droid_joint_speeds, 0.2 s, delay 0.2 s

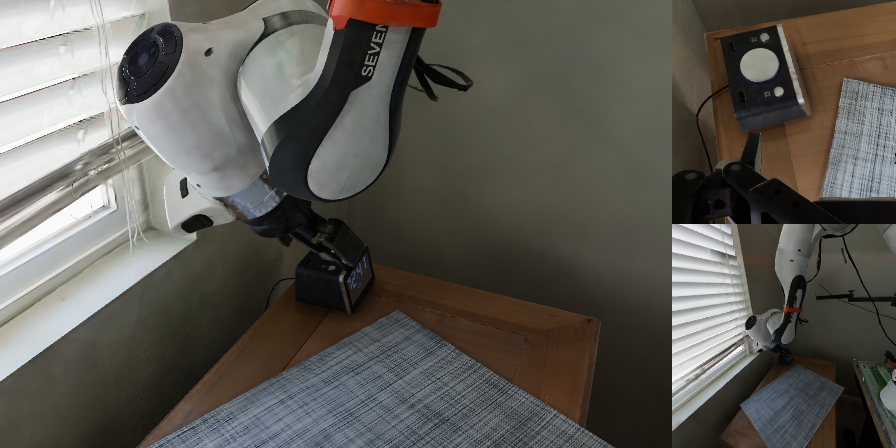R joints -10 34 -5 -121 -60 137 -35, 495 -246 137, -15 -61 -78, -96 27 -2, 87. Camera 255 336 513, 31 -82 -48, -94 -35 0

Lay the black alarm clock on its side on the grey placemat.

[0.02, 0.18, -0.06, 0.14, -0.17, 0.02, -0.09, 0.00]
